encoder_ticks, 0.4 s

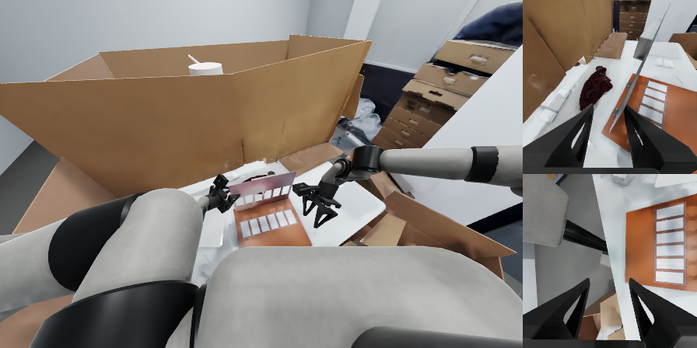R joints -62 64 -80 -120 22 25 -70, 293 -103 236, -49 36 -79, 87 27 -42, 61. L joints 3 84 -34 -125 40 -12 -6, 440 180 182, 66 -63 -42, -71 -70 -6, 47. Torso joints 704. Base. Camera 65 60 693, 69 1 -72, 0 -100 -1
1343,2772,1135,680,2294,2334,1255,61,2079,3003,1663,626,2501,1909,1978,47,704,0,0,2048

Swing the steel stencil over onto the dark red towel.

1343,2772,1135,680,2294,2334,1255,62,2059,2937,1675,664,2592,1971,1941,47,704,0,0,2048
